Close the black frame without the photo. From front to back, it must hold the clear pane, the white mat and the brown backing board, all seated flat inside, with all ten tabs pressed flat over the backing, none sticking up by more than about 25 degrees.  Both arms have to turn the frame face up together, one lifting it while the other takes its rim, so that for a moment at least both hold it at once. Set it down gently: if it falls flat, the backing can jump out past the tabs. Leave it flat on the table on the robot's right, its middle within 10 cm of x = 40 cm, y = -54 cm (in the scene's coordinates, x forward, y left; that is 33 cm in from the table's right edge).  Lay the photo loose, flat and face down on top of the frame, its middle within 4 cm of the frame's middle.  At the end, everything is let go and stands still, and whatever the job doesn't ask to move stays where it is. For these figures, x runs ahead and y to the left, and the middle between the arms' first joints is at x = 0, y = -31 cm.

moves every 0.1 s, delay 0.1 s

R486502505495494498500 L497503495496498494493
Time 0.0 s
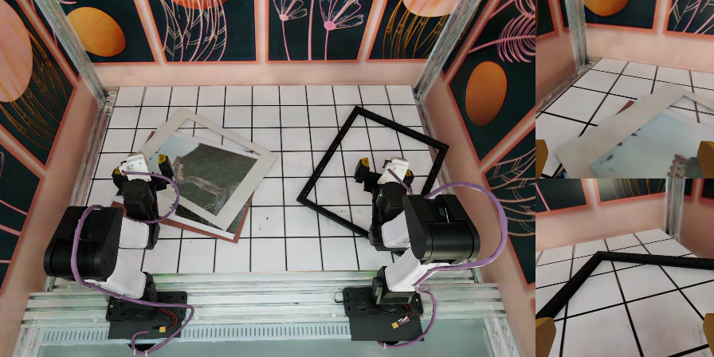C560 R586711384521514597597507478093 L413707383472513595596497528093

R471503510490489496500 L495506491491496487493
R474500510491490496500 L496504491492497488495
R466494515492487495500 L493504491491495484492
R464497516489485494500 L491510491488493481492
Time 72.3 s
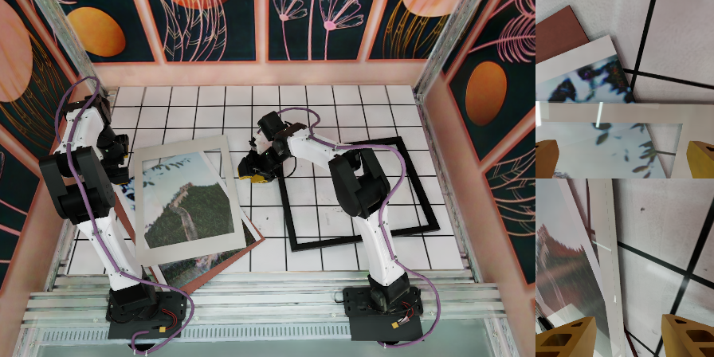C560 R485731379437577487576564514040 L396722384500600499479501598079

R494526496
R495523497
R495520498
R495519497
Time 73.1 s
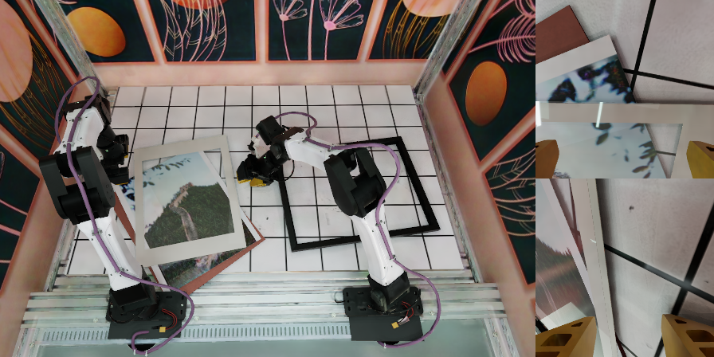C560 R484736379437577486575564513040 L396722384500600499479501598079

R499507498
R500507498
R501507497
R502507497
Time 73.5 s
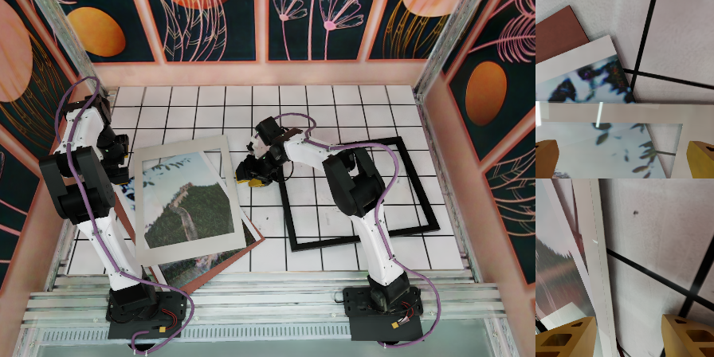C560 R483736379436576486574565514040 L396722384500600499479501598079

R502507497
R502507497
R503507497
R503493498
R504480499
R504474496501497497500
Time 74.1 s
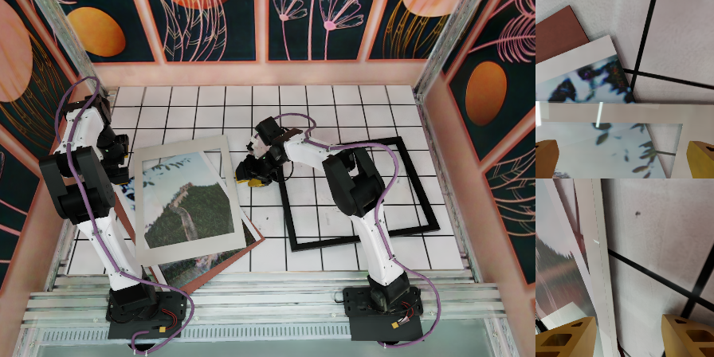C560 R483736379436576486574565514040 L396722384500600499479501598079

R503467493504494496500
R499467488511488496500
R497467483516483496500
R496467480520479497500
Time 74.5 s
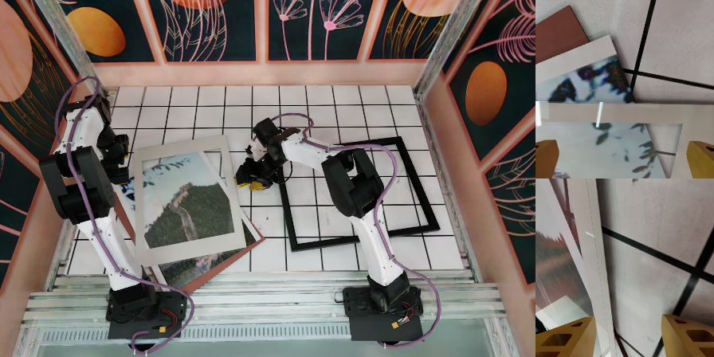C560 R483736374442580481577561520040 L396722384500600499479501598079

R498466478521477496500
R500466478522476497500
R502465479522476497500
R503465480522476497500
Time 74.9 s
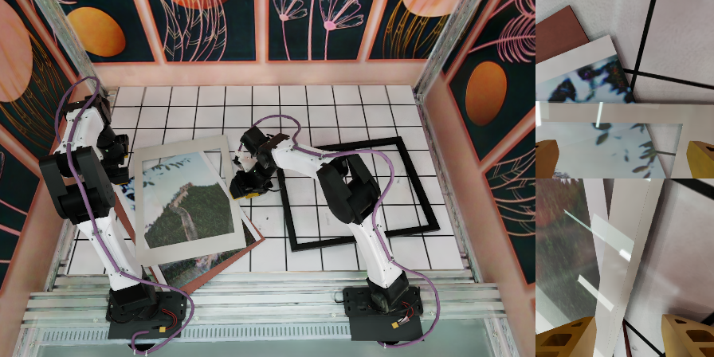C560 R481736365452585480572552546040 L396722384500600499479501598079

R502465481522476498500
R501466481522476498500
R502467481522476498500
R501467481521475498500
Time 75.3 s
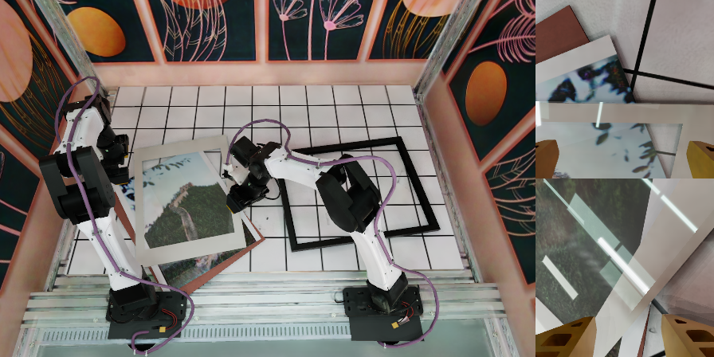C560 R480735356461590483561540569040 L396722384500600499479501598079

R501467482521475498500
R501467483521475498500
R502467482520475498500
R502467482520475499500
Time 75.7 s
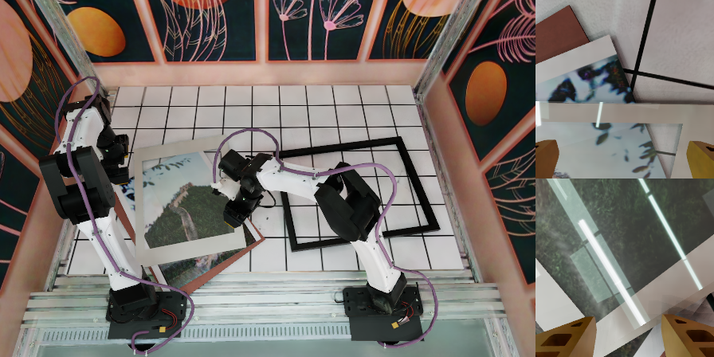C560 R479735348469594487542526587040 L396722384500600499479501598079

R502467483519475499500
R502467484519475499500
R501467485519475499500
R501467484519475499500
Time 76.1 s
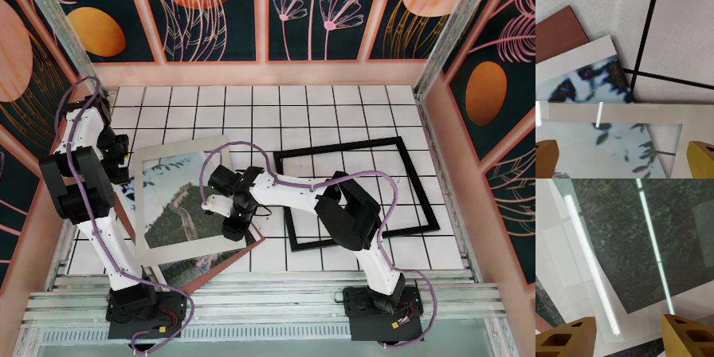C560 R478734340476597492519513597040 L396722384500600499479501598079

R501468483519475498500
R501467484518475498500
R501468484518475498500
R502468485518476499500
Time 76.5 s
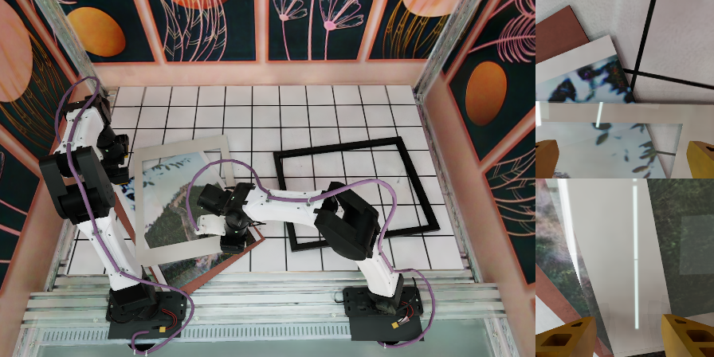C560 R476734331482598498493500600040 L396722384500600499479501598079

R502467485518476499500
R501467486517475499500
R500466486517475499500
R500467486517475498500
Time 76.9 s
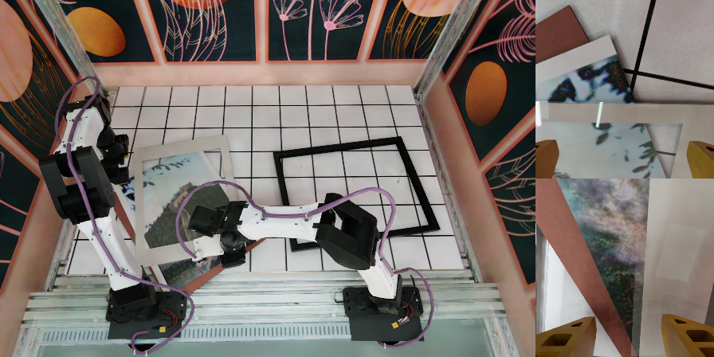C560 R475734323486599506468490594040 L396722384500600499479501598079

R501467486517476498500
R501472489516478499500
R501478493514481500500
R501486501511487501500
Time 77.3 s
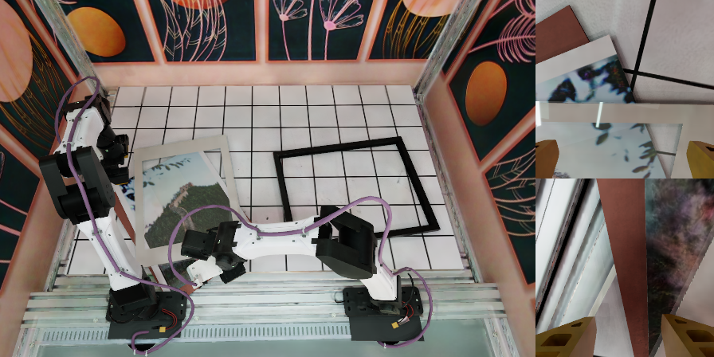C560 R475735315490599514446483582040 L396722384500600499479501598079

R497489508509493504500
R493490511507496506500
R492491511506498506500
R491491510505498506500
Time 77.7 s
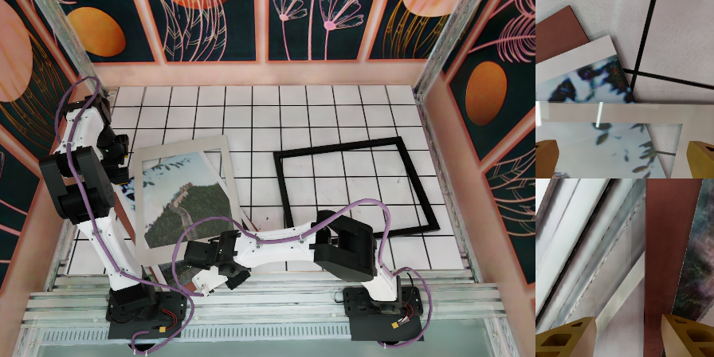C560 R477738314491598517441481578040 L396722384500600499479501598079

R492491510504499505500
R493491509504499505500
R494493509504499504500
R495495509504500503500
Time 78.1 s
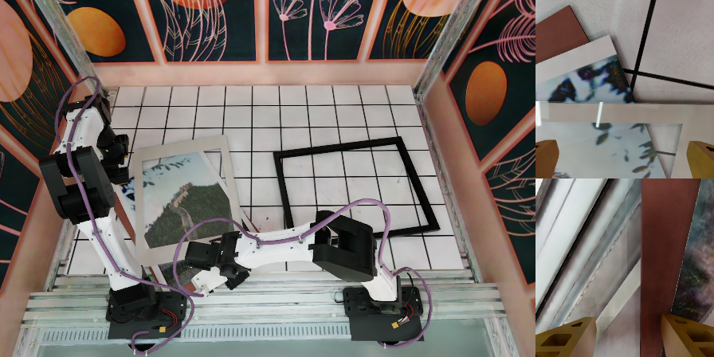C560 R476739315488598517441479578040 L396722384500600499479501598079

R494495510504500503500
R495497510503500503500
R497497509503500502500
R498497509503500501500
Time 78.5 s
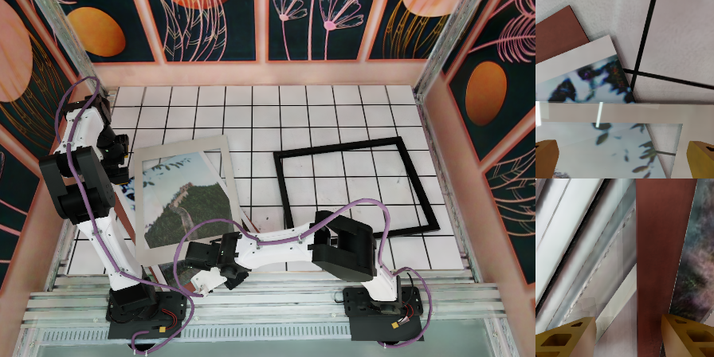C560 R475739315487597518441478578040 L396722384500600499479501598079

R498497508503500501500
R498497509503500501500
R498497509503500501500
R498497509503500501500
R498497507
R498497506
R498497506
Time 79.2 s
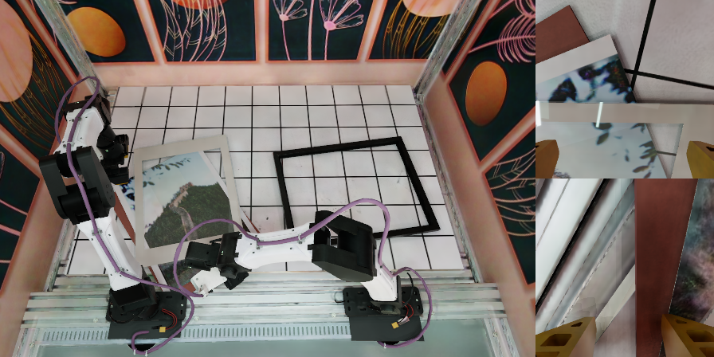C560 R475739315487597518441477577040 L396722384500600499479501598079

R498497505
R498497505
R498497505
R498497505
R498497505
R499493506504500502507
R500489506505500504507
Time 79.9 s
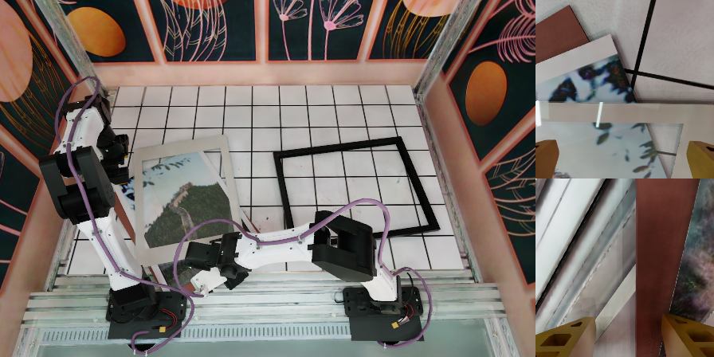C560 R474739315486597519440477576043 L396722384500600499479501598079

R501486507506501504511
R503483506506501505507
R504483508505501504505
R506483509504501504500
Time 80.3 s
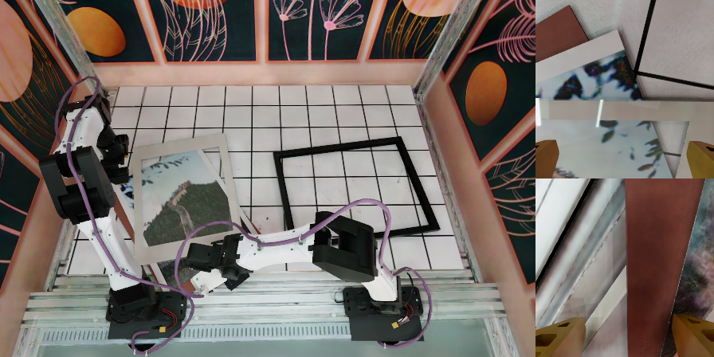C560 R474739316484596523440472575054 L396722384500600499479501598079

R506484511503501503500
R508485512503502502500
R507486513502502501500
R507488514502502501500
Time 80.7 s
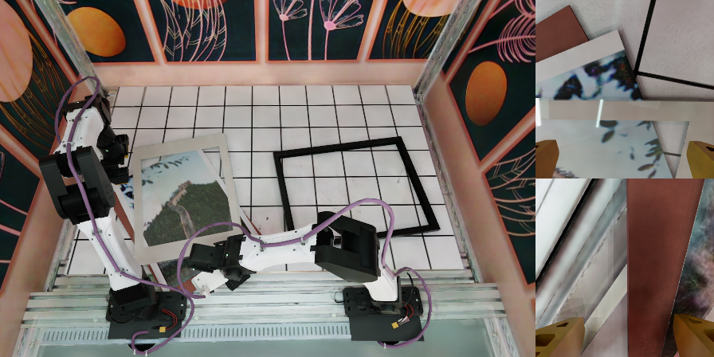C560 R474739316482596523440471574055 L396722384500600499479501598079

R507488514502502501500
R507489514502503501500
R506490515502503501500
R506491515502503501500
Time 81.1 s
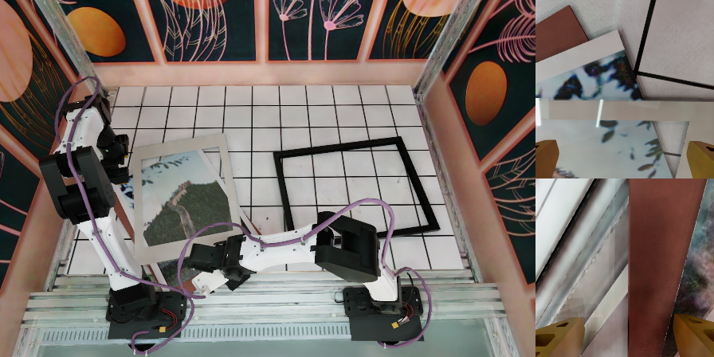C560 R474739316482596523439471574055 L396722384500600499479501598079

R505491517502503501500
R504491518502503501500
R502491520502504501500
R501491521502504501500
R500491523503504501500
R499491524503504501500
R497491526503504501500
R495491528503504501500
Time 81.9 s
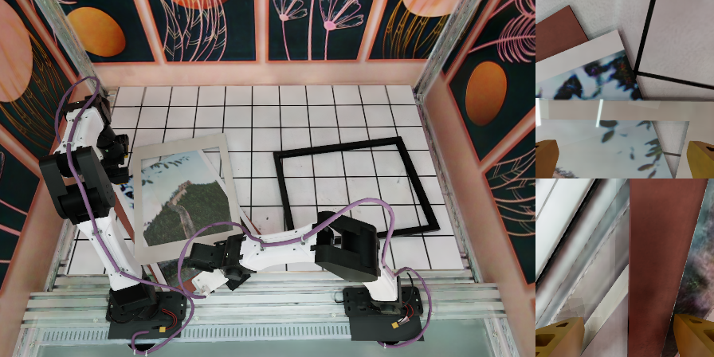C560 R474739316482596522438472574055 L396722384500600499479501598079

R493491530503505501500
R491491532504505502500
R489491534505505502500
R487491536506505503500
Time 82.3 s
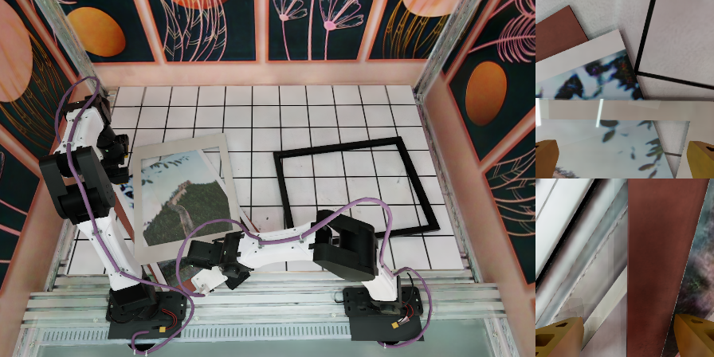C560 R474739316484597519438475574056 L396722384500600499479501598079

R485491538506506504500
R483492540507506505500
R481492542507506506500
R479492544508507506500
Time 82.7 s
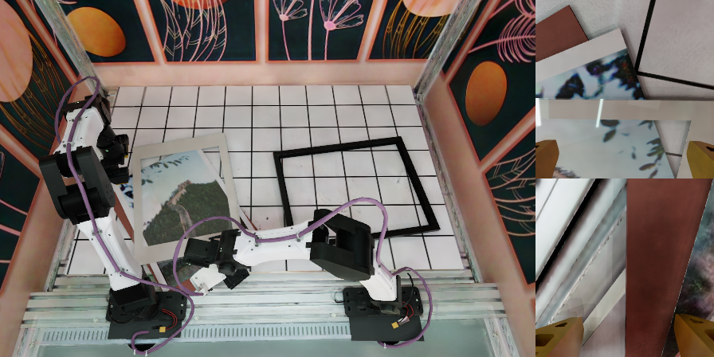C560 R473739316487598517437479575056 L396722384500600499479501598079

R477492546509507507500
R476492548510507508500
R474492550510507510500
R472492552511507510500
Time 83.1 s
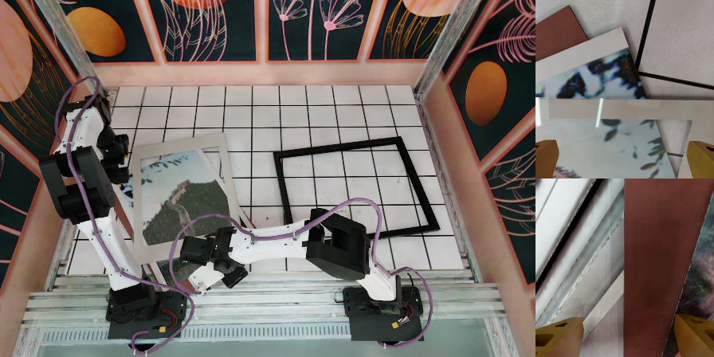C560 R473739316490598515437483575056 L396722384500600499479501598079

R470493554512507511500
R469493557513508511500
R467493559513508512500
R465493561514508513500
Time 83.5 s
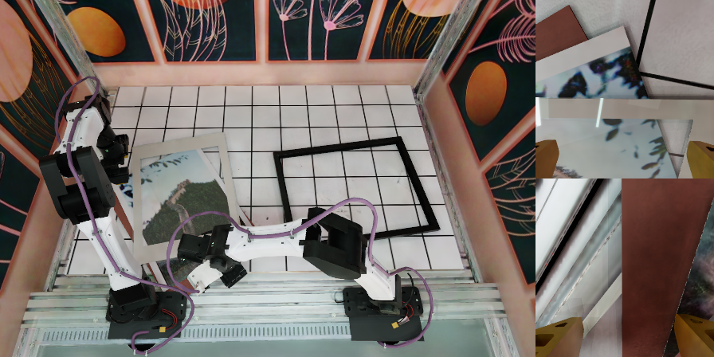C560 R473739317493599512436486576056 L396722384500600499479501598079

R464493562515508514500
R462494564516508515500
R463494564517508515500
R463494564517508516500
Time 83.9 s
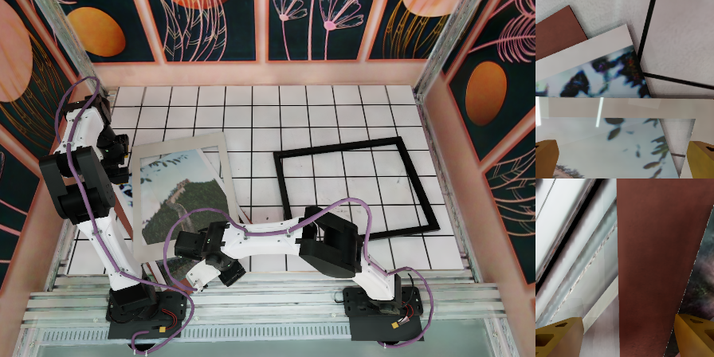C560 R472738317495599510436489576056 L396722384500600499479501598079

R465495563518508516500
R477499546512507510500
R484501520505503505500
R486503507
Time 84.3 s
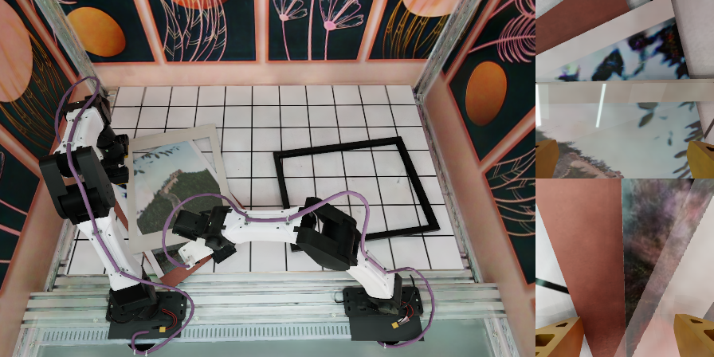C560 R464736335484595527444468577056 L396722384500600499479501598079

R487503505
R490504503497502502500
R494504501497502501500
R500502495496502501500
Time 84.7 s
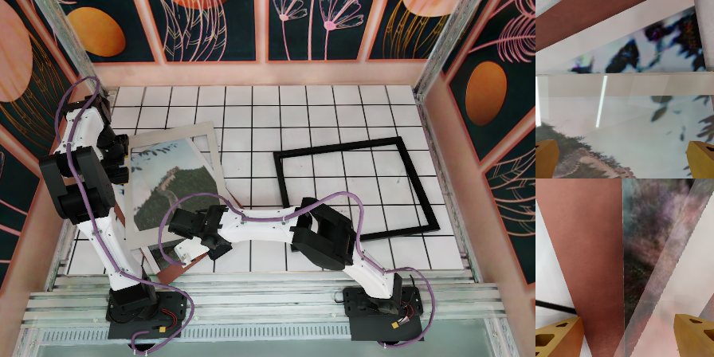C560 R462736336483594529444466576056 L396722384500600499479501598079

R503499490496502501500
R506497486496502501500
R508495483495503501500
R504492484493509500500
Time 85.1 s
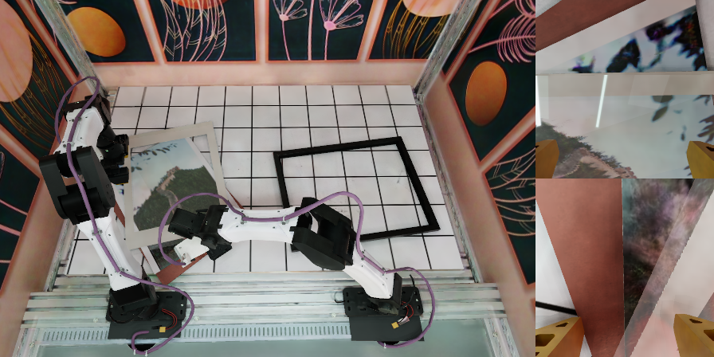C560 R462736336482594530445466576056 L396722384500600499479501598079

R500489487491514499500
R493486489489519499500
R488484491488522499500
R491485490487522499500
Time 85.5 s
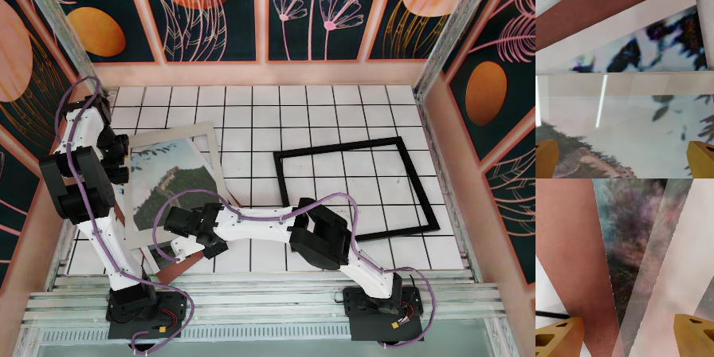C560 R457734338485594529457467584056 L396722384500600499479501598079

R498488488486521497500
R504491485486518496500
R507494484487513496500
R508494484488512496494
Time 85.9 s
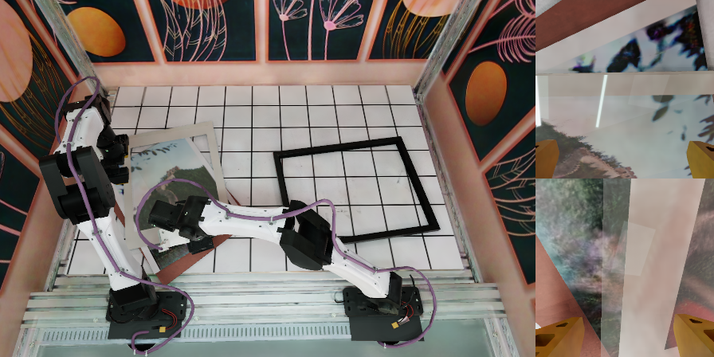C560 R453732339489595528470470591056 L396722384500600499479501598079

R506492485487512497494
R501491487487513498500
R502491487487513498500
R506492486488511497500
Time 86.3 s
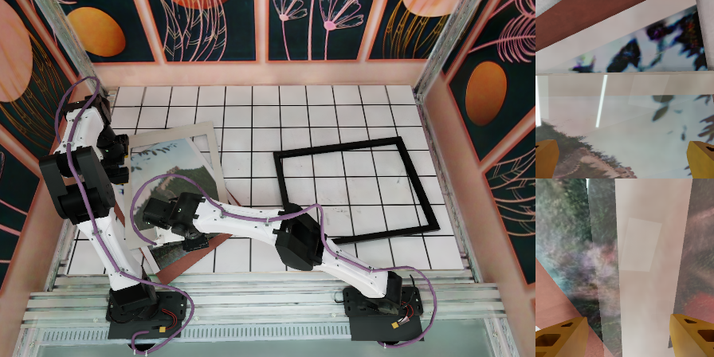C560 R451731339491596526479472594050 L396722384500600499479501598079

R511494484488508496500
R514495483489506496500
R512495484490504497500
R510495485491504498500
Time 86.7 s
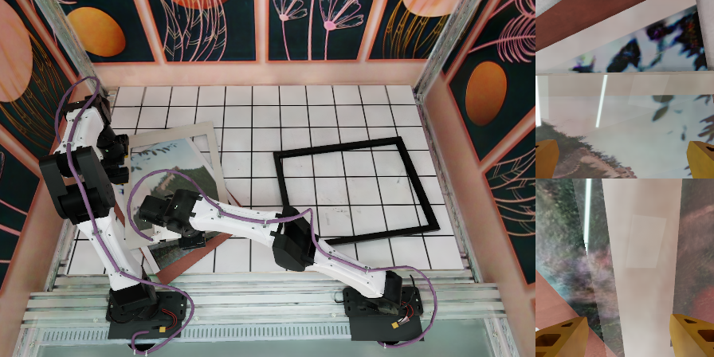C560 R451731339494597525482475595050 L396722384500600499479501598079

R508494485491503499500
R507494487492503500500
R504493490494502500500
R502493494496501501500
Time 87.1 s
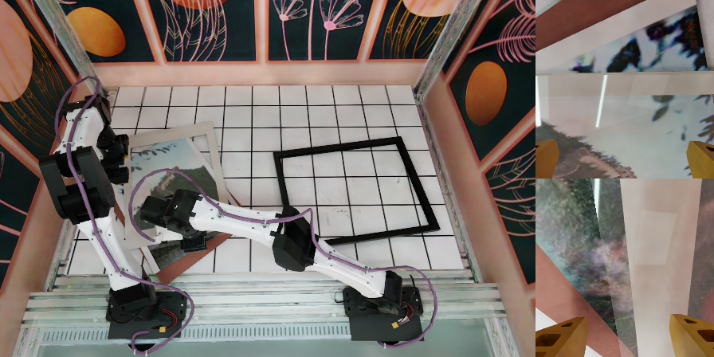C560 R453731336496598519485481597050 L396722384500600499479501598079

R501492497
R500495499
R500495500
R500495501
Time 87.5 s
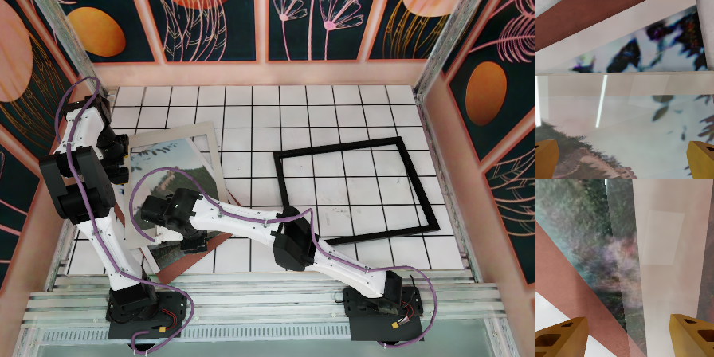C560 R454731335496599516485484598050 L396722384500600499479501598079

R500495501
R500494501
R499493501
R498493502
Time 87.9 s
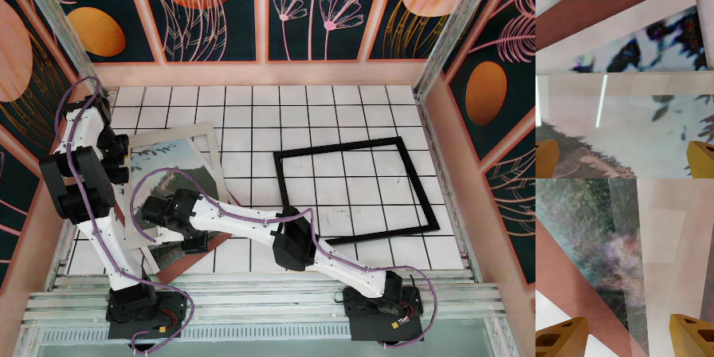C560 R454731335497599516485484598050 L396722384500600499479501598079

R497494502
R497497502
R497500501
R498501501
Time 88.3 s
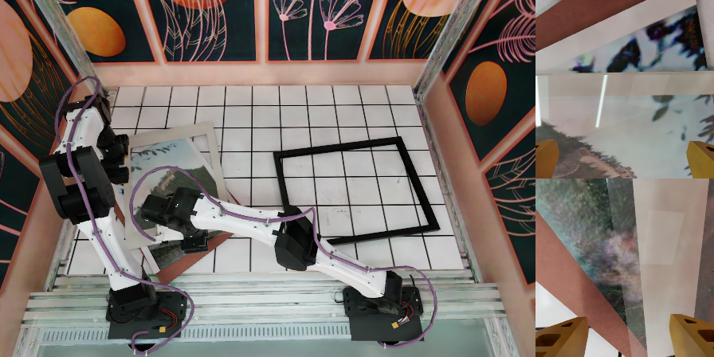C560 R454729335496599516485483597050 L396722384500600499479501598079

R498501501
R498501501
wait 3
R492506503499497504505 L495500500
R484511506497495509505 L489501499
R478514508496493513507 L485502499500499500500
R472511509496493516505 L480502499
R474505506497494515500 L479503499
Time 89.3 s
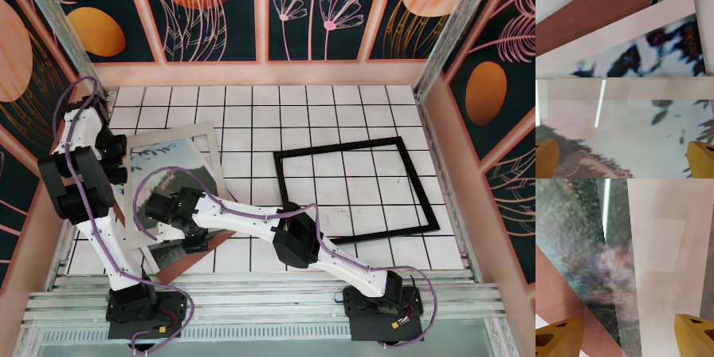C560 R452735338490599513483485597059 L393722383500600499477501597079

R477501502498495512500 L480503499
R483499498499496508500 L481502499500501499500
R488501498499497506500 L481502499
R493504498499497503500 L486502499
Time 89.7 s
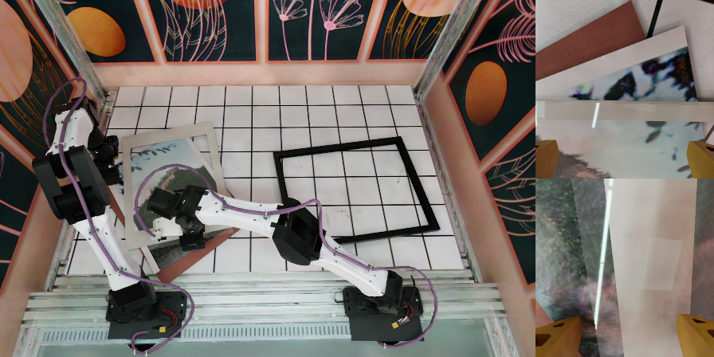C560 R447736339481597512482484597059 L387722383500600500475500597079

R495505498499498502500 L493502499
R495505500 L498501499
R496505501
R496505503
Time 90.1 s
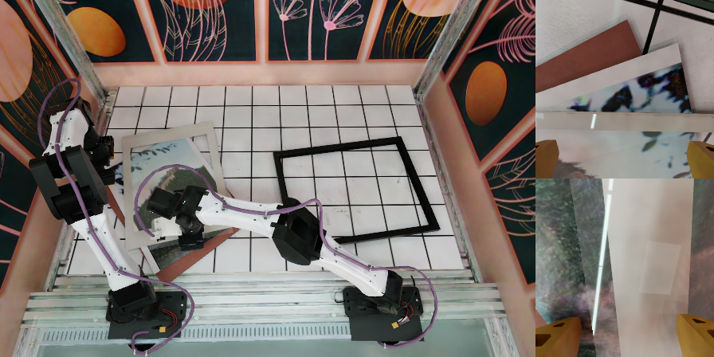C560 R447736340479597512481484597059 L386723383500600500475500597079

R496506504
R495506504
R494506504
R495508503 L500501498
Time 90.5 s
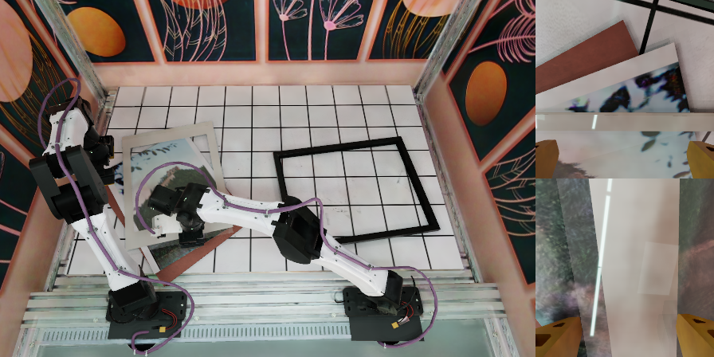C560 R446734342478597513482483597059 L385723384500600500477500597079

R497512501498498499500 L501500498
R500518500497498497500 L501500498
R500519500497499496500 L502500498
R500519501497499496500 L501500498
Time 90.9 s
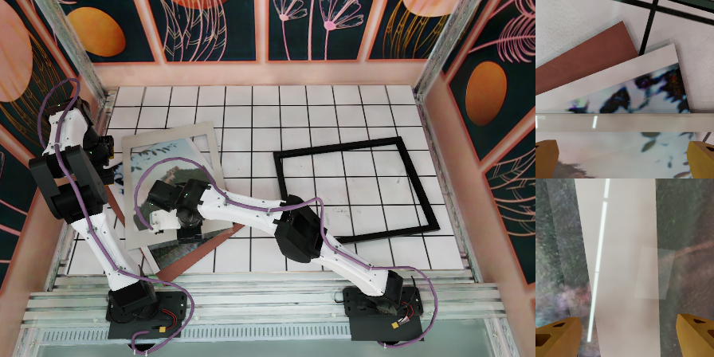C560 R444732344474596514482481597059 L385723384501600500477500597079

R501523500497499495500 L501500498
R504528499496499494500 L501500498
R505529499496499493500 L501500498
R504528499496498494500
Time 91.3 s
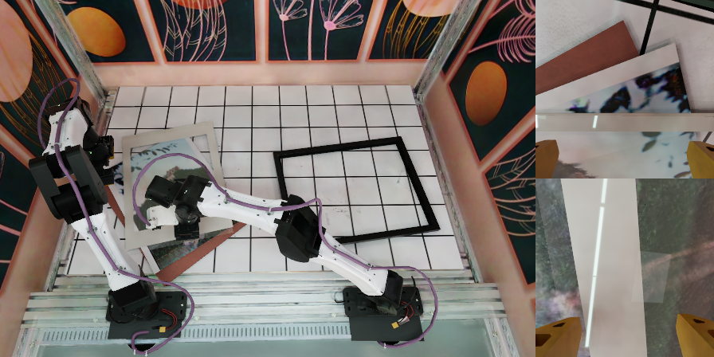C560 R443731345473595514482481597059 L385723383501600500477500597079

R503526500496498494500
R503526500496498494500
R503527500496499494500
R505528498496499494500
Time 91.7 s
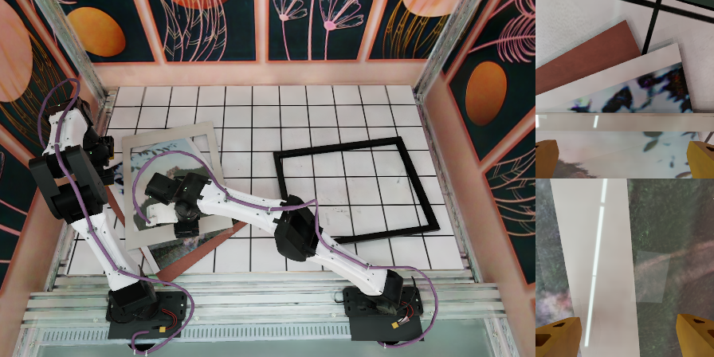C560 R442730347472595515482480596059 L385723383501600500477501597079

R506529498496499493500
R505528498496499494500
R504528499496499494500
R505528498496499494500
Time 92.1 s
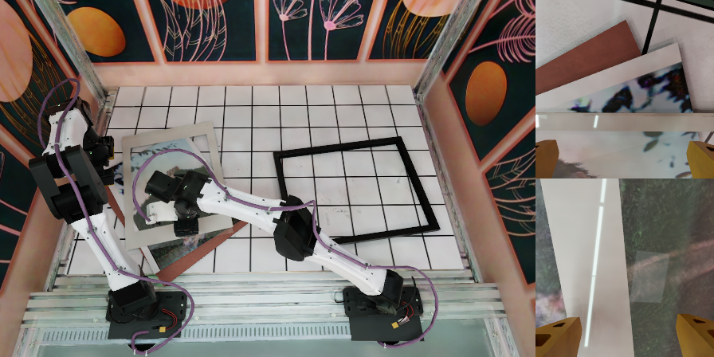C560 R442730348473595514482480596059 L385723383501600500477501597079

R504527496496498494500
R506527490496498494500
R506525486496498494500
R508523482496499494500
